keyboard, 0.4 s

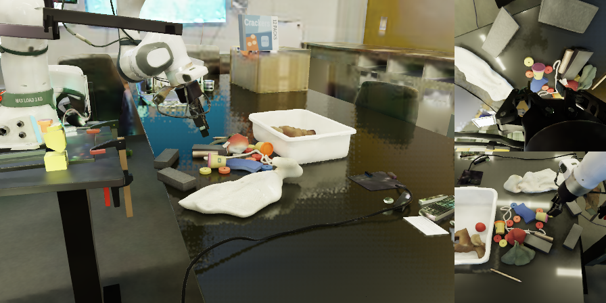R -68 337 1144, 36 93 2, -4 0 100, 68. Camera 463, 0 33 94, 100 0 0

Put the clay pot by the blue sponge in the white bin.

> d21 f57 i1
